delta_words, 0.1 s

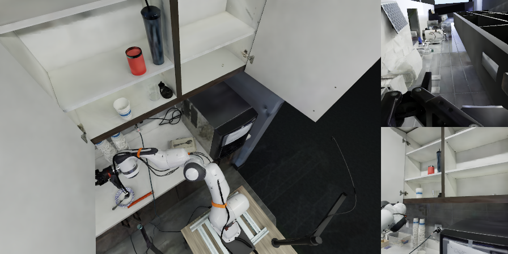R -635 1120 329, -86 2 -51, -6 -100 7, 88. Camera 1530, 0 83 56, 100 0 0

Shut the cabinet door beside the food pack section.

R right 2 up 53 near 29 tipnear 10 ccw 2 tipleft 13
